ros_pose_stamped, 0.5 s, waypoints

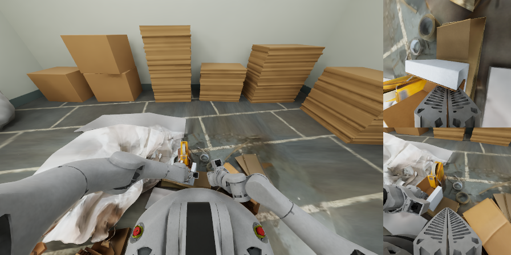R 447 -87 271, 59 18 -78, 29 -96 0, 0. L 533 67 98, 45 -6 -89, -88 10 -46, 0. Base. Camera 45 25 976, 78 0 -63, 0 -100 0
right_pose: {position: {x: 0.4468, y: -0.0867, z: 0.2714}, orientation: {x: -0.934, y: -0.141, z: -0.325, w: 0.046}}
right_gripper: {position: 0.0000}
left_pose: {position: {x: 0.5326, y: 0.0669, z: 0.0985}, orientation: {x: -0.647, y: 0.726, z: -0.177, w: 0.156}}
left_gripper: {position: 0.0000}
base: {forward: 0.0000, left: 0.0000, turn_left: 0.000}

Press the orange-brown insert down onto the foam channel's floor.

right_pose: {position: {x: 0.4464, y: -0.0862, z: 0.2709}, orientation: {x: -0.936, y: -0.136, z: -0.322, w: 0.046}}
left_pose: {position: {x: 0.5311, y: 0.0599, z: 0.0933}, orientation: {x: -0.650, y: 0.724, z: -0.177, w: 0.149}}
base: {forward: 0.0000, left: -0.0001, turn_left: 0.000}
